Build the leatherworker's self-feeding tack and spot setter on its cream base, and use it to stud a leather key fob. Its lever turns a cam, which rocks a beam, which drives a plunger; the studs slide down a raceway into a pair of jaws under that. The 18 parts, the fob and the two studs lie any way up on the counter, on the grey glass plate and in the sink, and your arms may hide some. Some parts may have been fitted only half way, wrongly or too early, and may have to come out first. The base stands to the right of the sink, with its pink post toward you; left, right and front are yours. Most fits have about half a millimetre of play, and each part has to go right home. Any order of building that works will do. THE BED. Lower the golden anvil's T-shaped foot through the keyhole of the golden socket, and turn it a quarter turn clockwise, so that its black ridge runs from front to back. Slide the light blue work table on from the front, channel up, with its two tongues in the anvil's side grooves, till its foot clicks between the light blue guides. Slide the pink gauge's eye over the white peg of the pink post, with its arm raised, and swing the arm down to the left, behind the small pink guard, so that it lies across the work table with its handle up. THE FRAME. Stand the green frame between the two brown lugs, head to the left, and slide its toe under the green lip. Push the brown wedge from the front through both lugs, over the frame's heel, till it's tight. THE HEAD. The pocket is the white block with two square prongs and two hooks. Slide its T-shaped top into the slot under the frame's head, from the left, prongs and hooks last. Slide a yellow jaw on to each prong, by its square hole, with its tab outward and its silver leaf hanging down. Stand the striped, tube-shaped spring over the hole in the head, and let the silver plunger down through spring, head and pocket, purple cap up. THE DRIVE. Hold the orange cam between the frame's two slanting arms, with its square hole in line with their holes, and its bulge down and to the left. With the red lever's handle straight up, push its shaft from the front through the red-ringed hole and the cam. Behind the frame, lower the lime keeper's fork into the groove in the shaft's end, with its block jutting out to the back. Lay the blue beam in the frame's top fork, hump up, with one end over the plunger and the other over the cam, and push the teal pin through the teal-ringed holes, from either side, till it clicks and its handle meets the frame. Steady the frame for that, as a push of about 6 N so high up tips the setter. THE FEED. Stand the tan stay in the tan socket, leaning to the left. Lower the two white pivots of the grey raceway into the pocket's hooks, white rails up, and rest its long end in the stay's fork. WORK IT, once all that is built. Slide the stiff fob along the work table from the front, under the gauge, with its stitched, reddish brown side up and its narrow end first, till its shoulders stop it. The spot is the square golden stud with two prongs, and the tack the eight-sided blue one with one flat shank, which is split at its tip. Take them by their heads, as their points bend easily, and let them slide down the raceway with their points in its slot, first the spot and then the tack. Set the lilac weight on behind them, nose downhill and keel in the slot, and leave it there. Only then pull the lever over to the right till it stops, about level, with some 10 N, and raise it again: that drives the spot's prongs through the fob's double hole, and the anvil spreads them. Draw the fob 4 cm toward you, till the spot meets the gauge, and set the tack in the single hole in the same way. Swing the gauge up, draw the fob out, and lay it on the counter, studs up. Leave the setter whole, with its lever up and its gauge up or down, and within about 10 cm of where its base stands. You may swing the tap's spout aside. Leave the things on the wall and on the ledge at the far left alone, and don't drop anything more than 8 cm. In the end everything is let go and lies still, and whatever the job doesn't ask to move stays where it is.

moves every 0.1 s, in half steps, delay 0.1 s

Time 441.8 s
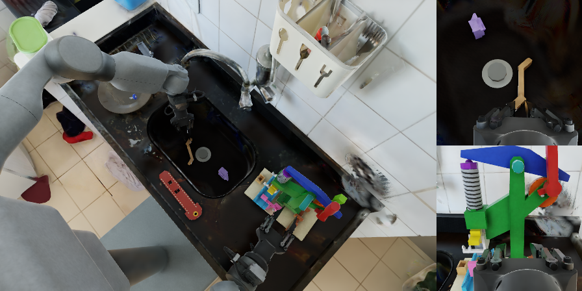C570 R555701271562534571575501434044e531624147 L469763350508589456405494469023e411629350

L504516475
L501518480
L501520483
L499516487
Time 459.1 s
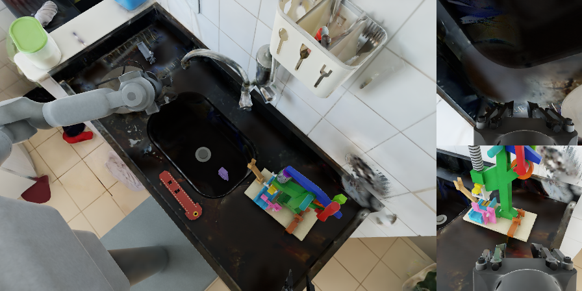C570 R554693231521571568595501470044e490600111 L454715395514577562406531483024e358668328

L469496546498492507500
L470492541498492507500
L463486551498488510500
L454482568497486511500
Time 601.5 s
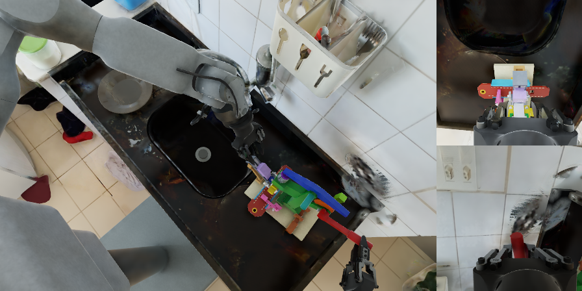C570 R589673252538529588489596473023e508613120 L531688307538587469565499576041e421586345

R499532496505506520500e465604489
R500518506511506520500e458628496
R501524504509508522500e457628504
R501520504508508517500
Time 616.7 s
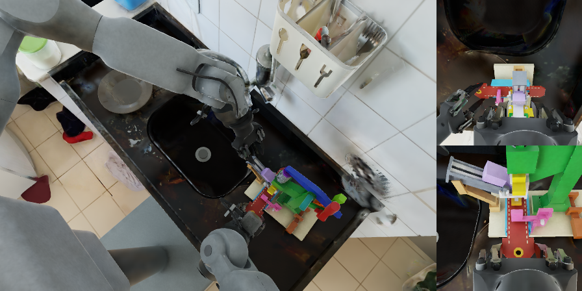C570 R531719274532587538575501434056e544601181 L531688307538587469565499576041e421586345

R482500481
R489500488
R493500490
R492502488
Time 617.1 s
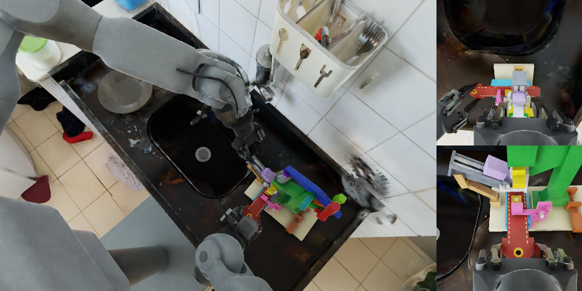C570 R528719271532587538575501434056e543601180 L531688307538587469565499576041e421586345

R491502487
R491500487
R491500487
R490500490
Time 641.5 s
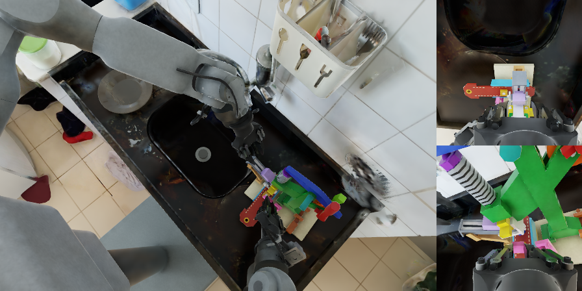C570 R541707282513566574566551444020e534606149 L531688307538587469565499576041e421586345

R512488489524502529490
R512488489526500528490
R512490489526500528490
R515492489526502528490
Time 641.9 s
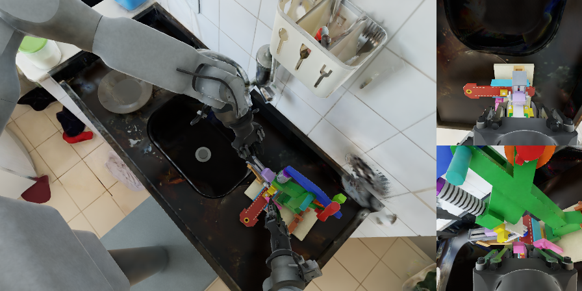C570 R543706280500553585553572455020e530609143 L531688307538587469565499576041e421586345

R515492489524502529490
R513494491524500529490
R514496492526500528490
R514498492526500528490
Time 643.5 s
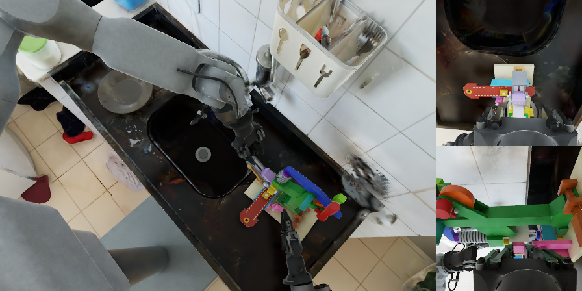C570 R550705273484496599496600504020e538627162 L531688307538587469565499576041e421586345

hold
R501498501500500500519
R500498500500500500519
R500498500500500500516
R500500500500500500505
hold
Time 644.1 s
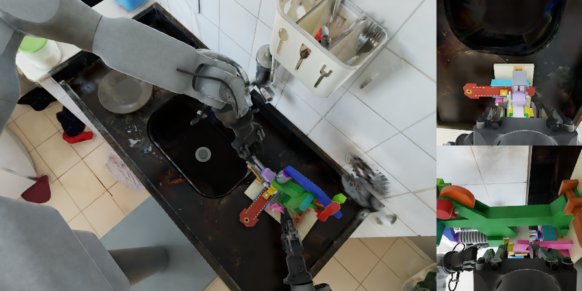C570 R550705274484496599496600504037e538627162 L531688307538587469565499576041e421585345

hold
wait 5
R502500490 L473492512506506500500
R502502479 L445484521511512500500
R505504476 L443480523511512500500
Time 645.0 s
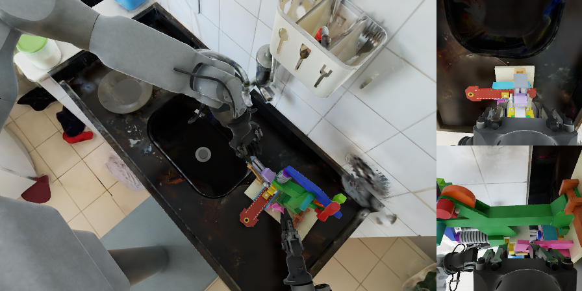C570 R550704273484495599496600504037e538627161 L528687309537588470568497574041e419584345

R507506463 L439482513511512500500
R507504452e486504467 L430482510511514500500
R510506449e484504465 L436482507510512499500
R503482462502494493500 L437482509511512500500
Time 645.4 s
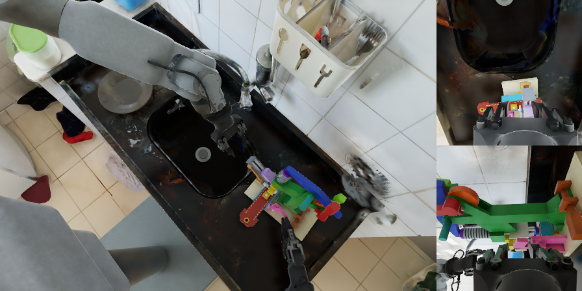C570 R551705266484496599496600504037e536627158 L516683312535590475574491567041e409577347

R491458473503486486500 L432482512513514502500
R495448483505486485500 L439482510510512502500
R485462492506484483500 L439482516511512500500
R470476500508480482500 L435480524513514499500
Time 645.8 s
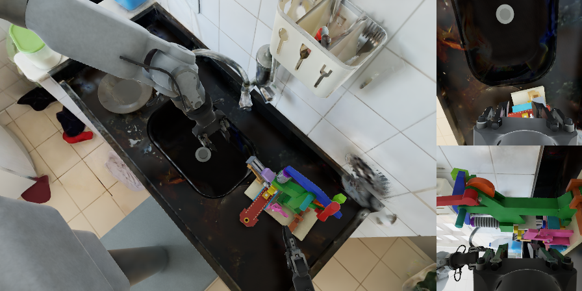C570 R548699260474496596504600506037e535624153 L503680315532592479579486559041e399571346

R470484506506482483500 L443480523511514500500
R464486511506482483500e500504500 L449480531511514500500
R454486515506480480500e500504500 L449478542514516501500e445490497
R458488514506482483500 L455478542514512501500e448494497
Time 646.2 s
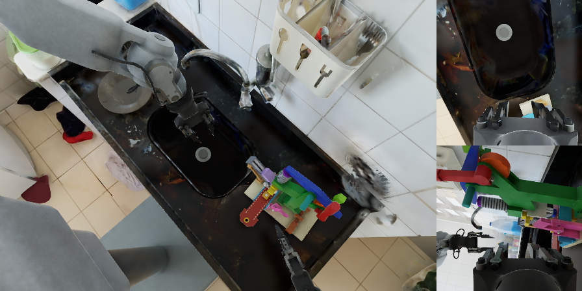C570 R541696261460496592516598511037e535623154 L492676321530594485585481548041e389567345

R457490510508482485500 L464478544513512499500
R453488514509480483500 L468478554513516499500
R456490514508482485500 L474480557511512500500
R451488512509478481500 L487488533506504500500
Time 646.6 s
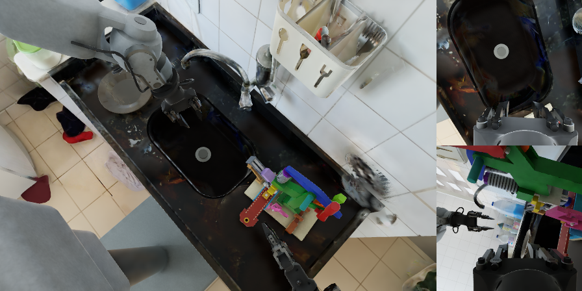C570 R532695263448497585525595518037e536623156 L485672331528595490590477537041e381566345

R442488508511474476500 L497496511
R440488509512472475500e503502506
R442488508514474476500e503504506
R447490505515474475500
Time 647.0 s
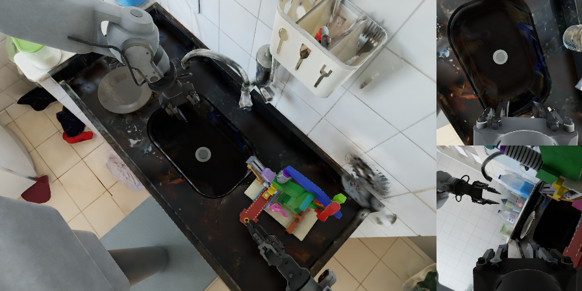C570 R521693264433502575537588530037e537623158 L484671333528596492590476536041e379565344

R448494499514472476500
R453494500515474475500
R455496498515474475500
R458498496515474475500
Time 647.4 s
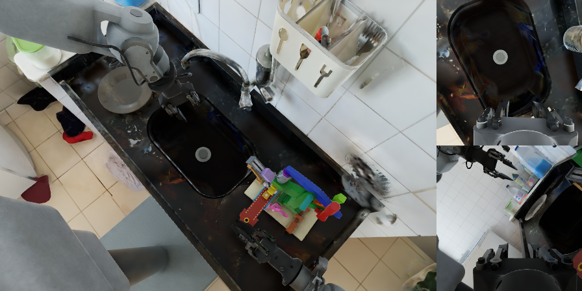C570 R511694263422509561544577546037e538622160 L484671333528596492590476536041e379565344

R463498496516472477500
R466500493516472477500
R470502495515476478500
R482500498510484485500
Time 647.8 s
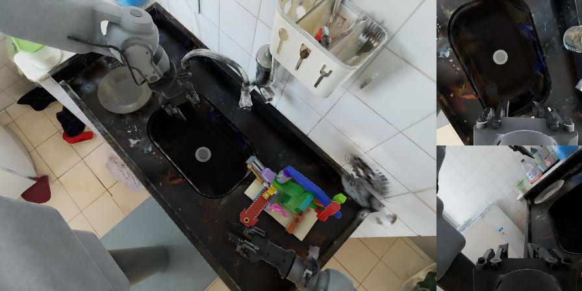C570 R504694261413517547546564562037e539621163 L484671333528596492590476536041e379565344

R486500497510486488500
R486502497509484486500
R486500497509486486500
R489498500507490490500
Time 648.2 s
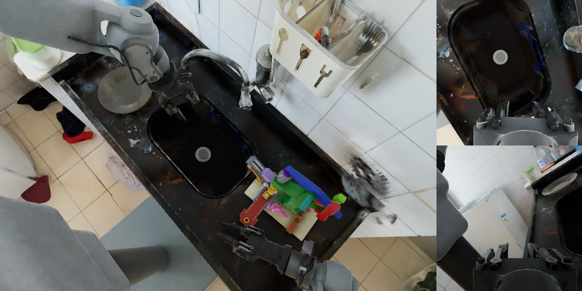C570 R501695259411523539545555570037e540620165 L484671333528596492590476536041e379565344

R492496497507488490500
R492496494510486488500
R492492497512484486500
R492492497509488489500
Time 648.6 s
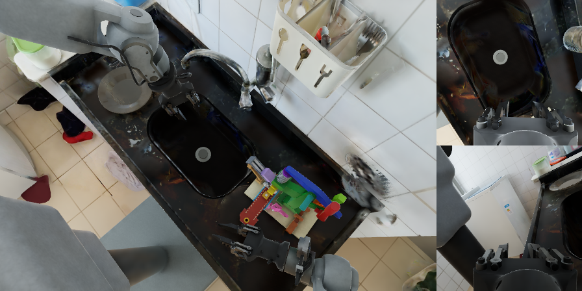C570 R499695258410528533543547577037e540618165 L484671333528596492590476536041e379565344

R496494501503494494500
R499496501e504490507
hold
hold
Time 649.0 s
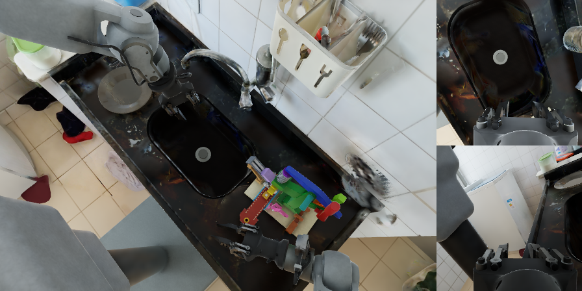C570 R498694258410531530541544580037e541617166 L484671333528596492590476536041e379565344

hold
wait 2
R496482496507488490500
R492464491515478481500
R496436493519474477500
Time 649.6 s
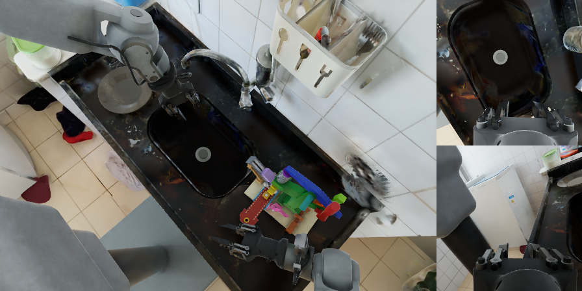C570 R497693257410534526539540583037e541615166 L484671333528596492590476536041e379565344

R500424492519474477500
R507424493518474475500
R510430493518474475500e500426508
R513450493518474475500e501414524
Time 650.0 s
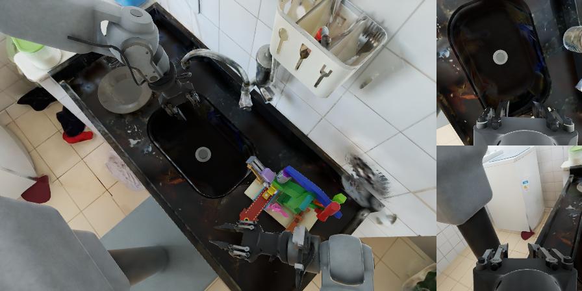C570 R497680255412546514527523594037e540607164 L484671333528596492590476536041e379565344

R516470494515472472500
R519492496514472474500
R518502499515472475500
R515510508514472476500
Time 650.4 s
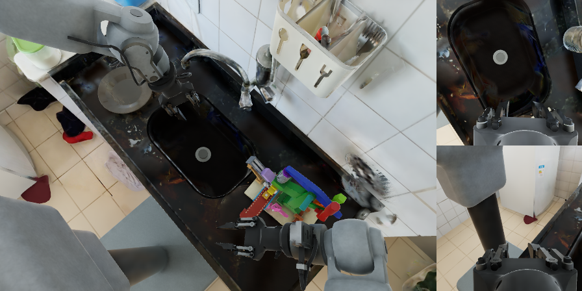C570 R500675254420560504511508599037e540595169 L484671333528596492590476536041e379565344

R511508517516472477500e498454542
R503508533515472475500e498446554
R503508535512472475500
R506506536512472475500
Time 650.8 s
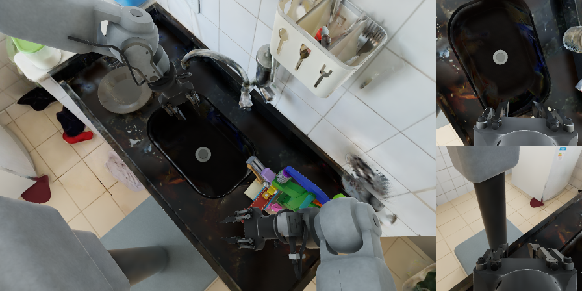C570 R502678258431573497492497600037e540587176 L484671333528596492590476536041e379565344

R513506532514472474500
R526502528515472475500e491460538
R535502523514472476500e489460532
R546514517511474474500
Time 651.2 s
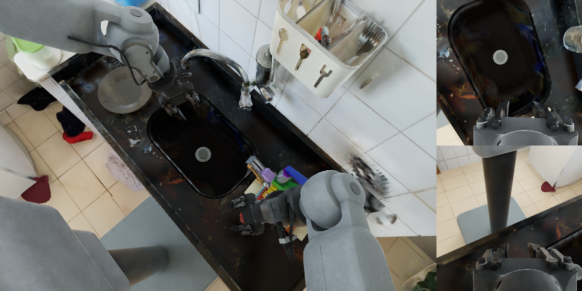C570 R506679264446584493472490595037e540582184 L484671333528596492590476536041e379565344

R546520520512474472500
R544536521512474475500
R540548523511476479500
R526542514506484486500
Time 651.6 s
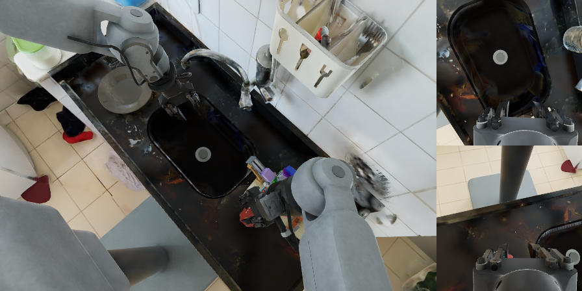C570 R516685268464593493452489587037e539580189 L484671333528596492590476536041e379565344

R526544514506484486500
R535552520508482482500
R526550517505484485500
R526544517505484485500
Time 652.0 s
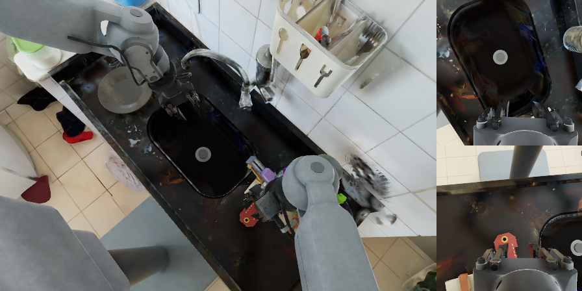C570 R523694272477597494441491580037e540583192 L484671333528596492590476536041e379565344

R532538520506482483500
R528534518506484486500
R515522510503492492500e507522505
R514516509502494493500
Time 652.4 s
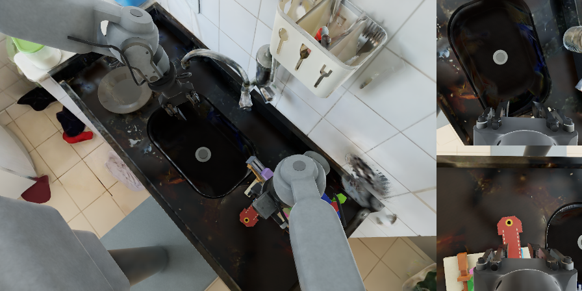C570 R528701275488599496432495573037e541586195 L484671333528596492590476536041e379565344

R518516511503492492500
R517514509503492492500
R511512509503494494500
R508508509503494494500
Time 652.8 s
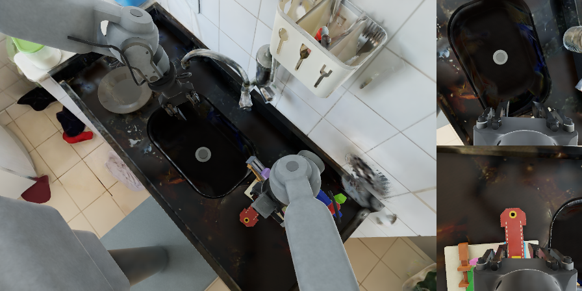C570 R532704277494600498428497569037e542589196 L484671333528596492590476536041e379565344

R508508506502496496500
R507508505502496496500
R510508505502496496500
R508508506502496496500
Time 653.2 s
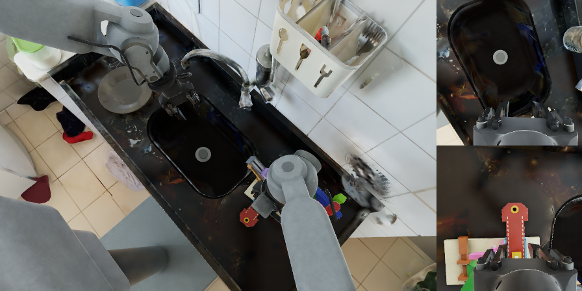C570 R534705279497600499425498567037e542590196 L484671333528596492590476536041e379565344

R506506503
Re497490506
Re497490506
R504498499
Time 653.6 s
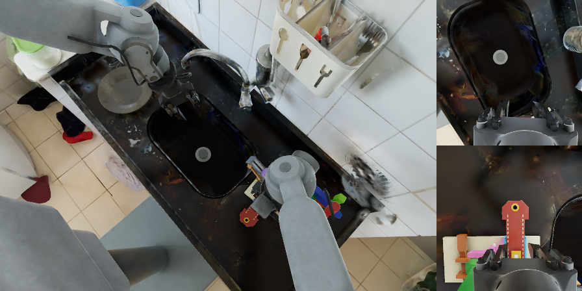C570 R534706279498600500424499565037e542590197 L484671333528596492590476536041e379565344

hold
hold
hold
R492516488499500499520
R484530480496500498520
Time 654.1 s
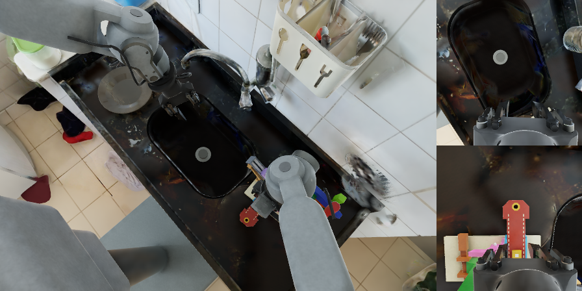C570 R534706279499600500425499566039e542589197 L484671333528596492590476536041e379565344

R481532477496500501514
R488530484
R492528491
R495526491
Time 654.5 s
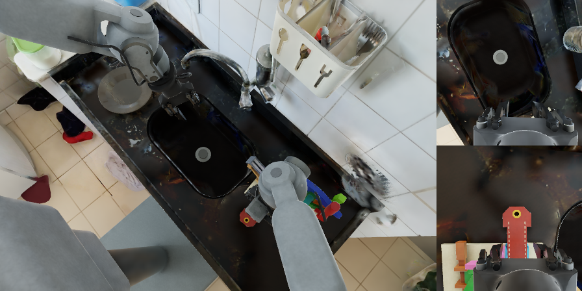C570 R532712276499600498425501566056e542591197 L484671333528596492590476536041e379565344

R496522493e498498510
R497518494e497494511
R499514496
R499512499
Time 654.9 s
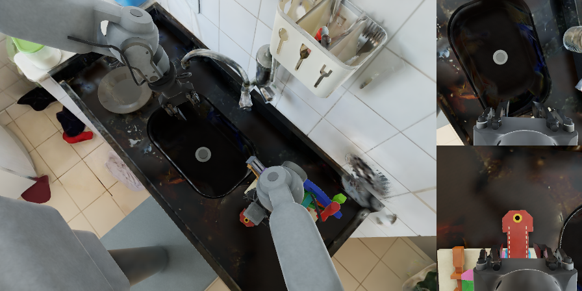C570 R531716275499600498425500566056e542592198 L484671333528596492590476536041e379565344

R497514497
R497514497
R499510499
R500506500e497494511
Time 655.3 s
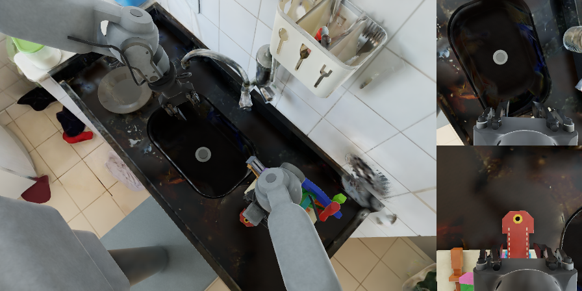C570 R531718275499600498425500566056e542592199 L484671333528596492590476536041e379565344

Re497492511
hold
hold
hold
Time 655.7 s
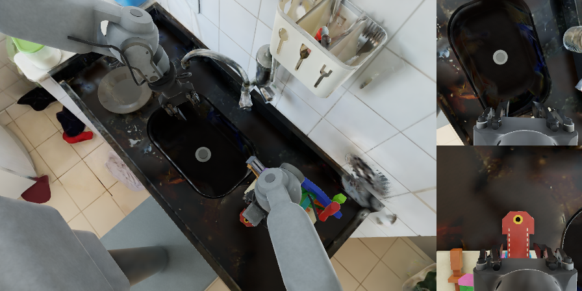C570 R531718275499600498425501566056e542591200 L484671333528596492590476536041e379565344

hold
R499500501500500500460
R499500501499500499460
R500500500499500499460
R500500500500500500462
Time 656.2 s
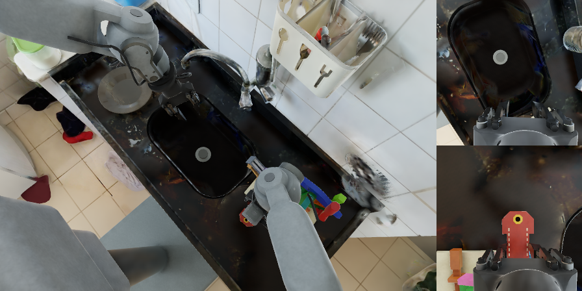C570 R531718275499600498425501566038e542591200 L484671334528596492590476536041e379565344

R500500500500500500462
R500500500500500500462
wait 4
R495498491
R489498485500498497490
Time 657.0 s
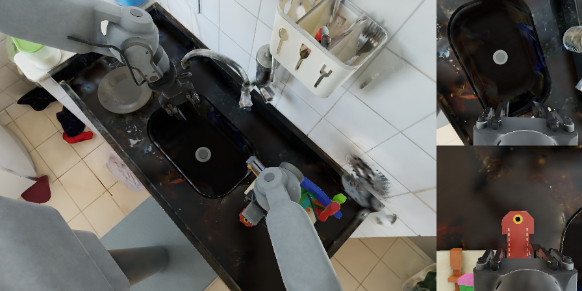C570 R531718275499600498425501566038e542591200 L484671334528596492590476536041e379565344

R477498469
R465498459
R459498450
R459496450
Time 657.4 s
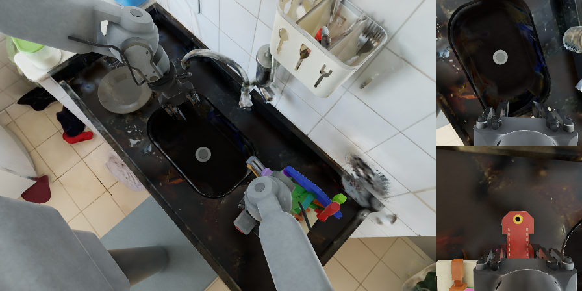C570 R526718269501600498424502565038e542590196 L484671334528596492590476536041e379565344

R461496452
R461498455
R459498453
R463498455
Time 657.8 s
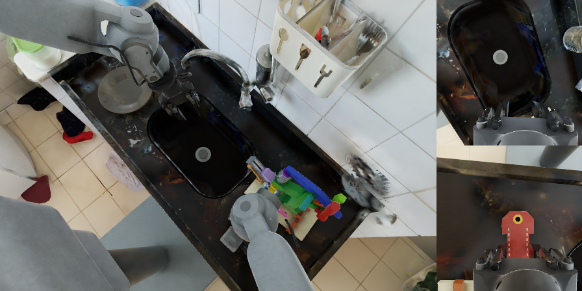C570 R518718260501600498424502565038e542590189 L484671334528596492590476536041e379565344

R476498471
R481498477
R482498478
R481498477
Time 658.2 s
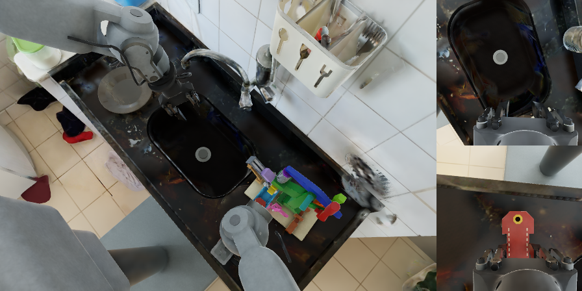C570 R513717254500600498424502565038e542590185 L484671334528596492590476536041e379565344

R485498481
R489500485
R492498488
R493496490
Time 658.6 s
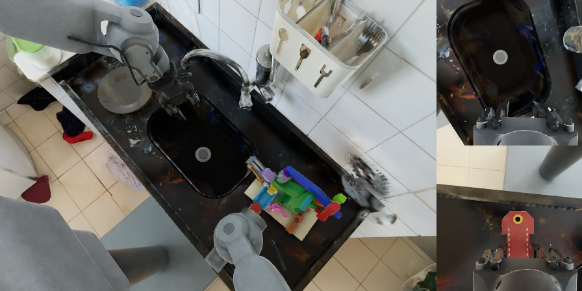C570 R510717251500600498424502565038e542590182 L484671334528596492590476536041e379565344

R493496490
R493496490
R493496490
R495496494
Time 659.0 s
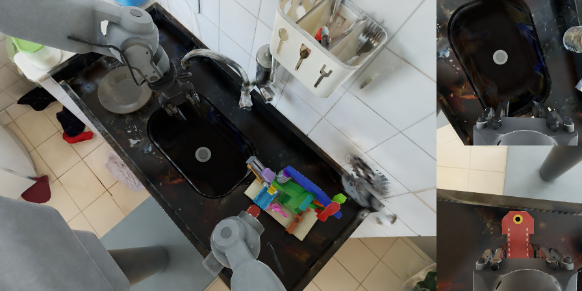C570 R509717249500600498424502565038e542590181 L484671334528596492590476536041e379565344

R497498497
hold
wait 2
R519488485500514500490
R538476473500528500490
